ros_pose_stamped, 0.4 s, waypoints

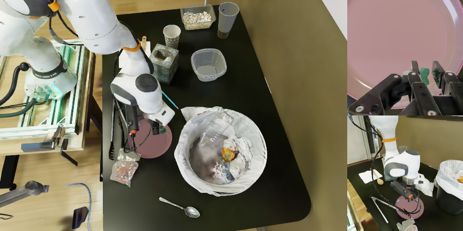R 409 -219 20, 1 0 -100, -9 100 0, 26. Camera 464 -661 994, 2 45 -89, 100 -6 0
pose: {position: {x: 0.4089, y: -0.2187, z: 0.0202}, orientation: {x: -0.044, y: 0.999, z: 0.000, w: 0.003}}
gripper: {position: 0.0264}

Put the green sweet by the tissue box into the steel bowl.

pose: {position: {x: 0.4143, y: -0.2179, z: 0.0168}, orientation: {x: -0.045, y: 0.999, z: 0.001, w: 0.003}}
gripper: {position: 0.0261}
